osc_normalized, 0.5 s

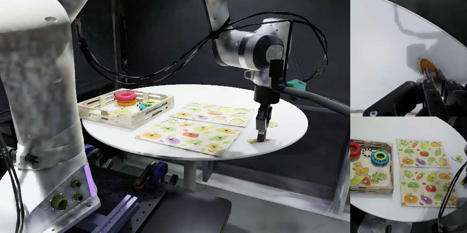R 510 -329 18, -1 0 -100, -100 4 1, 12. Camera -346 -408 371, 86 38 -33, 40 -92 0

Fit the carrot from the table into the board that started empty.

[0.076, 0.083, 0.142, -0.002, 0.000, -0.284, 1.00]
